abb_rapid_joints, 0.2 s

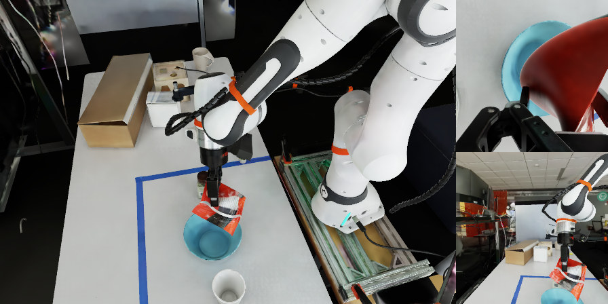R joints -10 -13 -8 -158 33 138 -28, 368 -47 183, 7 39 -92, 29 87 40, 68. Camera 453 439 919, -16 -65 -74, -97 24 0
MoveAbsJ [-10.4,-12.9,-7.9,-157.9,32.9,138.4,-27.7], vmax, fine, tool0;
g_MoveTo 68.3;

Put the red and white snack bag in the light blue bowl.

MoveAbsJ [-8.4,-8.4,-4.1,-155.1,30.8,143.9,-22.5], vmax, fine, tool0;
